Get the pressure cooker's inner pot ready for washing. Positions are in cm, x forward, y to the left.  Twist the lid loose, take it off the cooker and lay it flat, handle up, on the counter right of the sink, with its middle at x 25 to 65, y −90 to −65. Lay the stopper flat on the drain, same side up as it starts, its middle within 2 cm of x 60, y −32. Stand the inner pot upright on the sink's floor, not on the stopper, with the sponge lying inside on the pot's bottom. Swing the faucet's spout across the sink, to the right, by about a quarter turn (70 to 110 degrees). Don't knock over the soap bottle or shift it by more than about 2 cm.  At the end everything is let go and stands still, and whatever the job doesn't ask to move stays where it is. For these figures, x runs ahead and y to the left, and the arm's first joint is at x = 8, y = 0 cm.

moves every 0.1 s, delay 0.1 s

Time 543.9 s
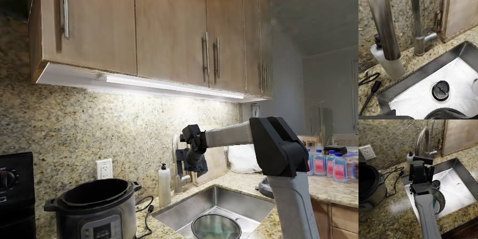C499 R506561441479551583597504522074

R484438526535501506500
R486438528535501506500
R487443535532501506500
R489454538528501505500
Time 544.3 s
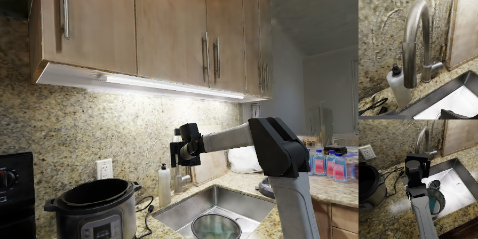C499 R499550447474528592597503526074

R491469539523502504500
R496480530516502502500
R499479526514502502500
R500473523513502503500
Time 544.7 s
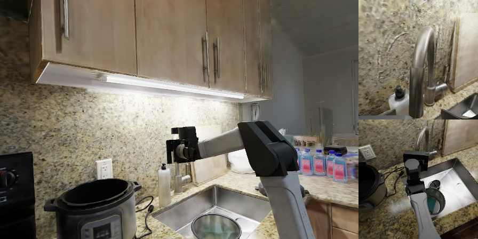C499 R494547455472512595596501528074

R501472524513502503500
R502477523511502502500
R504483520509502502500
R504486518508502501500
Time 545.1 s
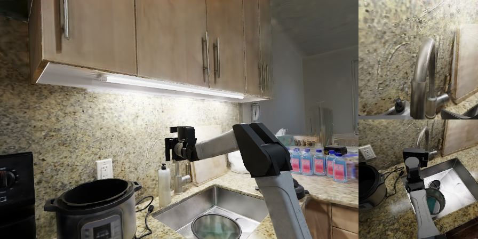C499 R493543460473504596596500527074

R504486517508501501500
R503485517508501501500
R504484517508501502500
R504485514507501502500
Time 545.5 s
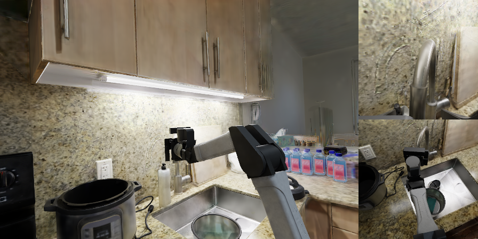C499 R492543464473501596596500527074

R505486511506501501500
R506486509505501501500
R506486508505501501500
R506487508504502501500
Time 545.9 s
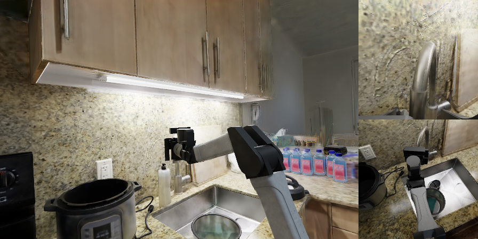C499 R492542465472499596596500528074

R506488508504502501500
R506490507503502501500
R504494504
R502498502
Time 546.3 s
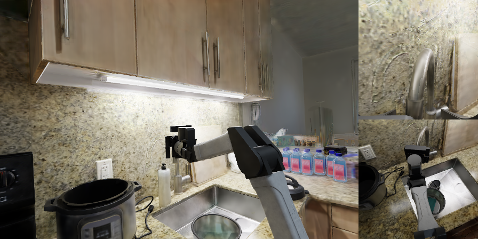C499 R493539466473496596596500527074

hold
R500502500
hold
hold
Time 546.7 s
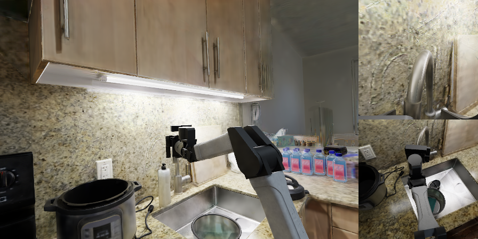C499 R493539467473496596596500527074

hold
R511501501501500500500
R522501503
R533501504502499500500
R540503502502497500500
R545499501503496500500
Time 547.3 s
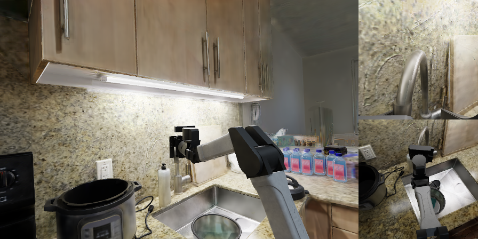C499 R498541469474495596596500526074

R547491500505496501500
R533484497506496502500
R530482498506495502500
R528482501507494502500
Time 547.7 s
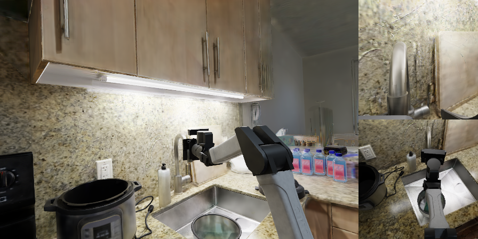C499 R513544474474494596597500526074

R522483499506494502500
R529485505506495503500
R531488511506495503500
R524491509505495503500
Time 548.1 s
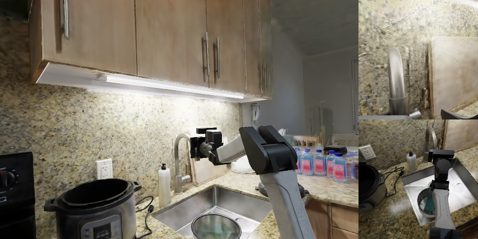C499 R522541477471489595596499529074

R524493517505495503500
R523495523505494503500
R517494520504494503500
R518496523504495504500
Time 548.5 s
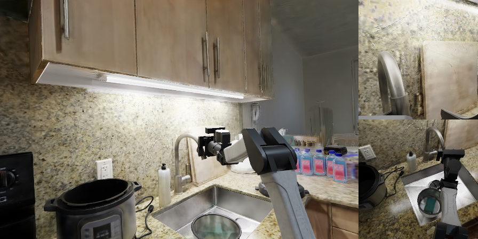C499 R531540483468485594595499532074

R518496526504495504500
R513495523504495503500
R514496526503495503500
R514497529503495503500
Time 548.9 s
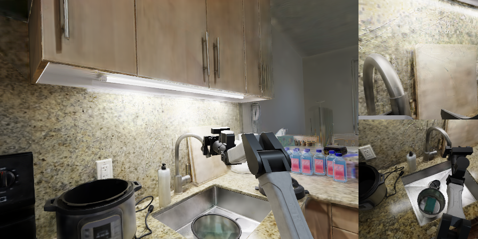C499 R537540492466480592594499535074

R511497523502496503500
R511501525501496503500
R510503528500496503500
R510503532500497503500
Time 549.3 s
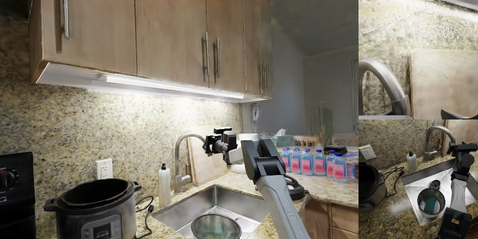C499 R540537503462473588592497539074

R510508529497498504500
R508510520495498503500
R507511513494498503500
R507513498494499502500
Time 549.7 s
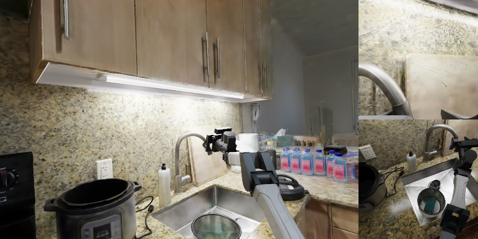C499 R541537510460469586591497541074

R509516487494500502500
R511519474494500502500
R511502464
R508476459505499502500
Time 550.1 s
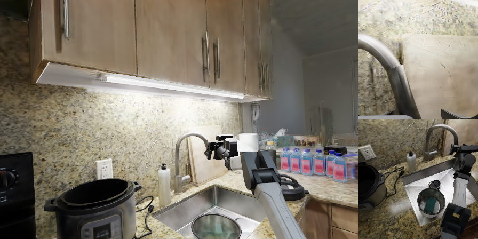C499 R544555507461482591592503540074

R505456463510499502500
R502452467512498502500
R501461471510498502500
R500474474506498502500
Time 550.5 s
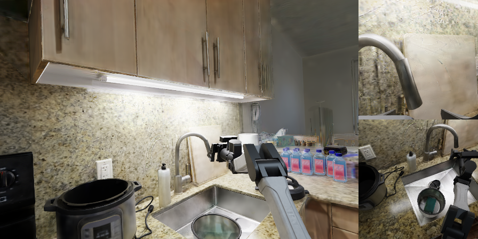C499 R546549500462476589592501539074

R501484478503498501500
R501485480502498501500
R501483480503498501500
R501480479503498501500
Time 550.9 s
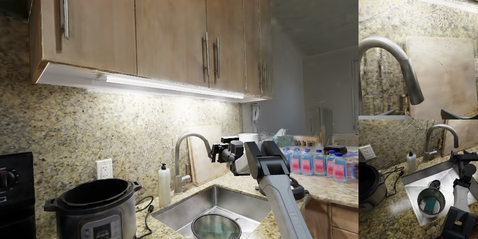C499 R547551497462476590592501539074

R500478479504498501500
R499477481504498501500
R499477484503498502500
R499479486503498502500
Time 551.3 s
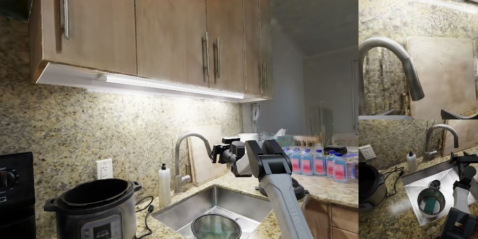C499 R547550494462475589592501539074

R499480487502498501500
R499481488502498501500
R499482488502498501500
R499482490502498501500
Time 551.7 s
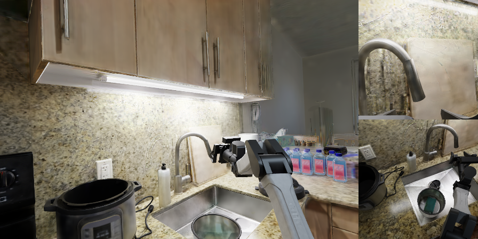C499 R547549493462475589592501539074

R499487493
R499495497
R499504500
R500508501
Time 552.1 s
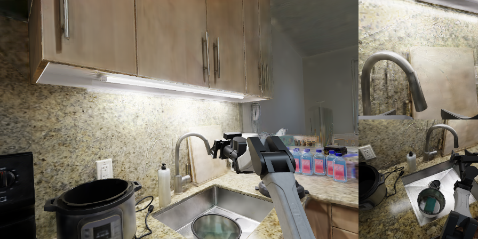C499 R547543491461472588591500541074

R500508502
R500506502
R500505502
R500505502
R500505502
R500504502
R500505502
R500504502
R500504502
R500504501
R500504501
R500504501
R500504501
R500504501
R500504501
R500504501
R500504501
R500504501
R500504501
R500504501
R500503501
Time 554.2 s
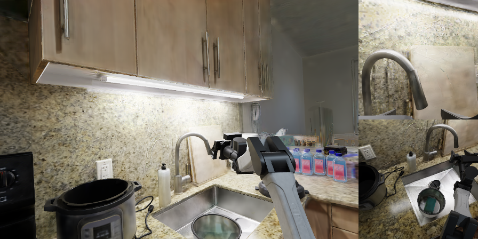C499 R547544491461472588591501541074

R500502501
hold
hold
hold
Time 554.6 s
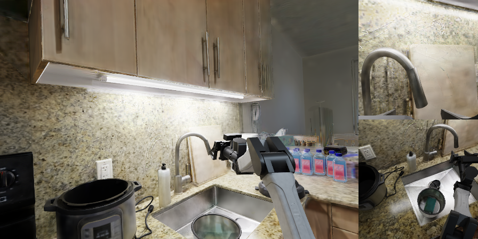C499 R547545491461473588591501541074

done
